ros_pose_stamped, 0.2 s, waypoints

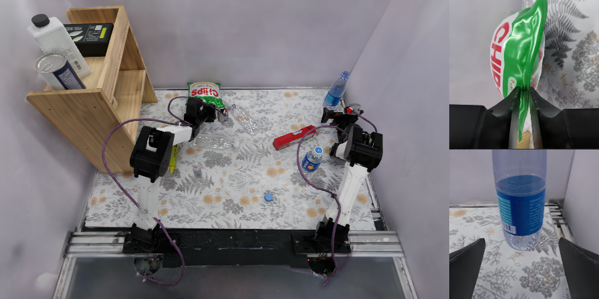R 577 -469 66, 99 -1 15, -1 -100 0, 89. L 581 132 87, 83 -36 -44, -48 -5 -87, 13. Camera -167 29 961, 51 1 -86, 0 -100 -1
right_pose: {position: {x: 0.5770, y: -0.4694, z: 0.0659}, orientation: {x: 0.650, y: -0.003, z: 0.760, w: 0.004}}
right_gripper: {position: 0.0892}
left_pose: {position: {x: 0.5814, y: 0.1324, z: 0.0871}, orientation: {x: -0.546, y: 0.649, z: -0.474, w: 0.237}}
left_gripper: {position: 0.0130}

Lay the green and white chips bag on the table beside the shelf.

right_pose: {position: {x: 0.5770, y: -0.4693, z: 0.0660}, orientation: {x: 0.650, y: -0.003, z: 0.760, w: 0.003}}
right_gripper: {position: 0.0896}
left_gripper: {position: 0.0073}
